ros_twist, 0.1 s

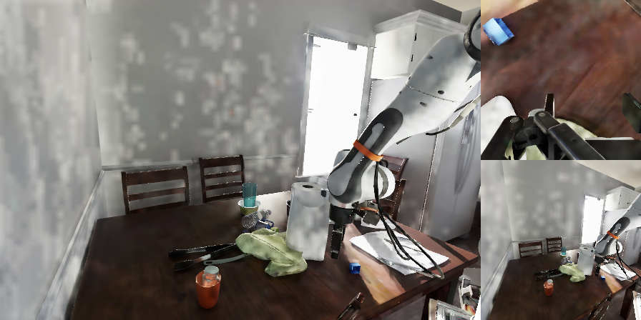R 354 -190 127, 1 1 -100, -17 99 1, 72. Camera 174 570 572, 61 -77 -20, -78 -62 3

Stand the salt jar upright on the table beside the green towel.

twist: {linear: {x: 0.081, y: 0.123, z: 0.012}, angular: {x: 0.00, y: 0.00, z: 0.00}}
gripper: {position: 0.072}
